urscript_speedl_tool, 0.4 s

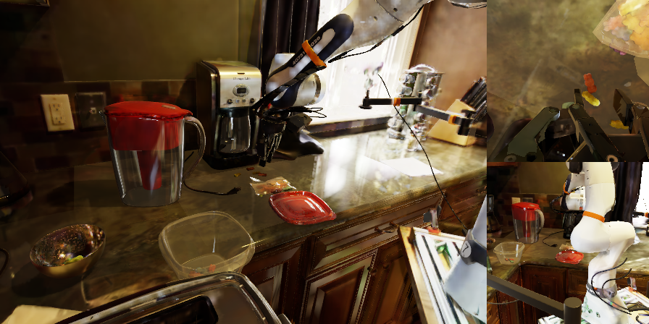R 89 350 867, -11 99 8, -50 1 -86, 40. Camera 409, 1 38 92, 100 -4 0

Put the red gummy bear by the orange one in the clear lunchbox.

speedl(in_tool([0.000, -0.001, 0.001, 0.00, 0.00, 0.00]), a=5)
rq_move(144)
